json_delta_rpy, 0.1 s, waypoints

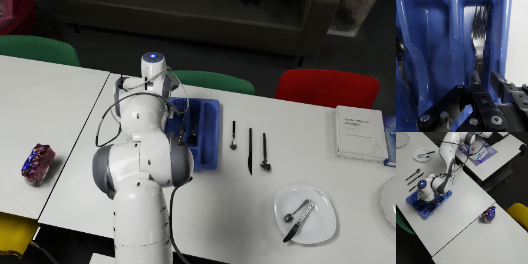R 705 225 65, -3 4 -100, -13 99 4, 21. Camera 12 -95 1110, 53 12 -84, 22 -98 0

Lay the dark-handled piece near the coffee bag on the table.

{"arm": {"position": {"x": 2.0, "y": 0.9, "z": -5.6}, "rotation": {"roll": 2.0, "pitch": -0.7, "yaw": 0.7}}}
